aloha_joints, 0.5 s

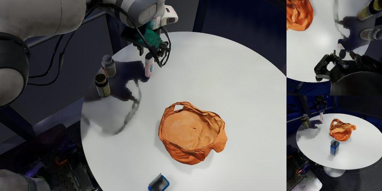R joints 12 23 3 -98 0 118 -12, 632 168 124, -1 1 -100, -48 88 1, 62. Camera 286 -314 770, 30 44 -85, 83 -55 0
[0.206, 0.393, 0.056, -1.703, -0.002, 2.061, -0.217, 0.70]

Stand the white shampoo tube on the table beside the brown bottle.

[0.219, 0.458, 0.051, -1.726, -0.013, 2.154, -0.181, 0.70]
